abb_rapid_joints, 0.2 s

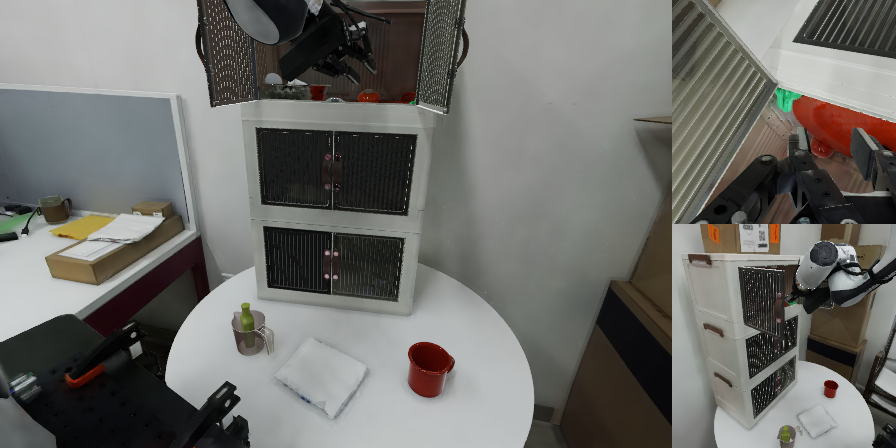R joints -4 1 -1 -121 -89 166 64, 694 -35 642, 80 -31 -51, 4 88 -48, 37. Camera 24 -371 624, 79 47 -40, 51 -86 2
MoveAbsJ [-3.9,1.0,-0.8,-120.9,-89.0,166.2,63.5], vmax, fine, tool0;
g_MoveTo 36.6;

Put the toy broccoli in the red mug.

MoveAbsJ [-3.7,10.5,-0.8,-109.9,-99.1,163.4,71.9], vmax, fine, tool0;
g_MoveTo 36.2;
